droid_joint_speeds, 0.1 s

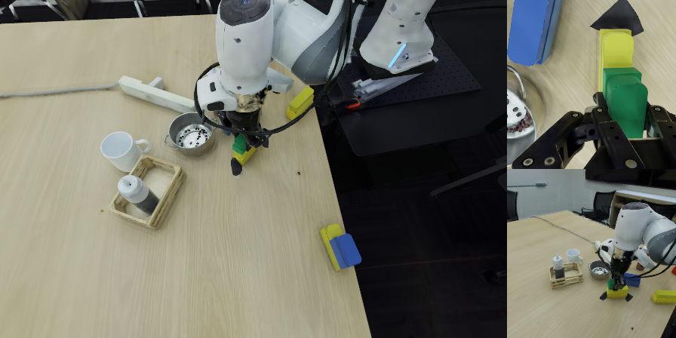R joints 19 27 7 -127 -10 155 -11, 496 246 76, 2 -1 -100, -69 73 -2, 32. Camera 548 592 621, -10 -44 -89, -98 21 1

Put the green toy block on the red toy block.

[0.01, 0.00, -0.01, 0.00, 0.01, 0.01, -0.01, 1.00]
